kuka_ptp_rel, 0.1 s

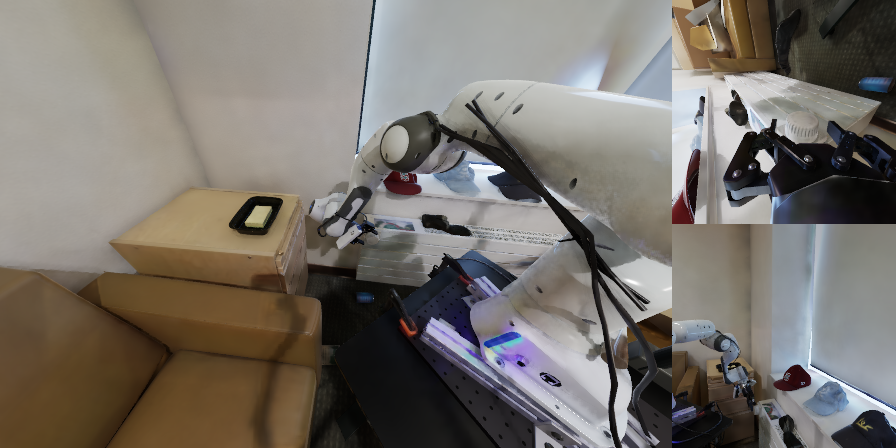R joints -4 86 11 -66 -60 102 72, 530 -141 -154, -37 -74 -56, 36 44 -82, 85. Camera 72 400 480, 63 -45 -63, -54 -84 5

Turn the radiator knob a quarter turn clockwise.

PTP_REL {A1 -0.11, A2 0.21, A3 -0.19, A4 0.12, A5 0.02, A6 0.22, A7 -0.03}
GRIP(85.4)
